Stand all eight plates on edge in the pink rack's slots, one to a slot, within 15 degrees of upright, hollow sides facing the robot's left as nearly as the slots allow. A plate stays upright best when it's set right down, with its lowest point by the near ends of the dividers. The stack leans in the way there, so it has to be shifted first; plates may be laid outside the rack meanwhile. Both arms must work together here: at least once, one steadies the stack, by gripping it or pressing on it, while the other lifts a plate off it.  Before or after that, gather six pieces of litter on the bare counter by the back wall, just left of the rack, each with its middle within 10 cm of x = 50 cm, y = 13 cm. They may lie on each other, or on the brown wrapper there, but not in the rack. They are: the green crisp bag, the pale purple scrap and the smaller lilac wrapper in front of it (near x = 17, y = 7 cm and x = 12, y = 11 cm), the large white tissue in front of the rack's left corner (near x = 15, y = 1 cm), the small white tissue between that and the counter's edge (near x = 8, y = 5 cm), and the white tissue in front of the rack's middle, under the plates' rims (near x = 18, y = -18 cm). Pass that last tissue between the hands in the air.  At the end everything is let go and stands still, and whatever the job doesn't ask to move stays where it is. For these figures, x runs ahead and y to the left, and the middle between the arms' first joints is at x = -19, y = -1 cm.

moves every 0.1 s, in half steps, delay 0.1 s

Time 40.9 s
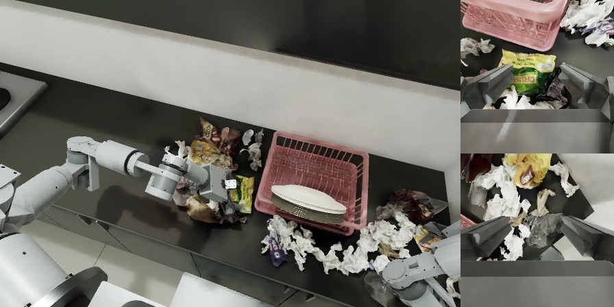C555 R646708303502600499544498410076e601676283 L508727357547587514508512401072e395664364

L527552508e520530477
L523540505e517526478
L520534503
L516530502
L510522503
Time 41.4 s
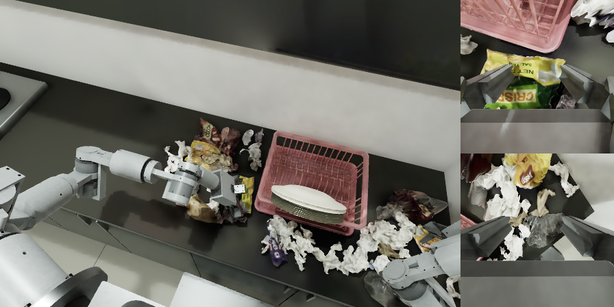C555 R646708303502600499544498410076e601676283 L514739359546588514508511401072e399669360

L508512501
L504506501
hold
L500500500500500500460
L500500500500500500460
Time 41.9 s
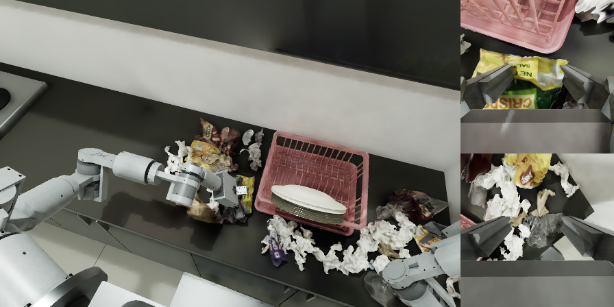C555 R646708303502600499544498410076e601676283 L516741360547587514508511401068e400670359

L498502498500500500460
L500500500500500500460
L500500500500500500460
L500500500500500500460
hold
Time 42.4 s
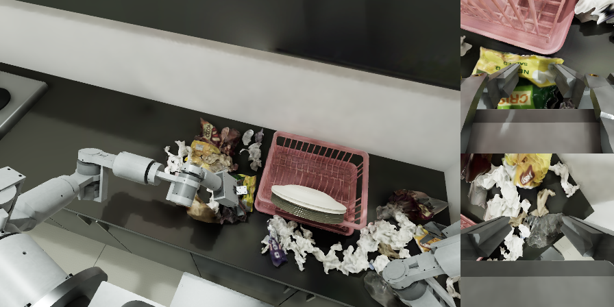C555 R646708303502600499544498410076e601676283 L516741360547587514508511401053e400670359

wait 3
L496476501
L490454501
L483436504
L481422507
L475418535506502499490
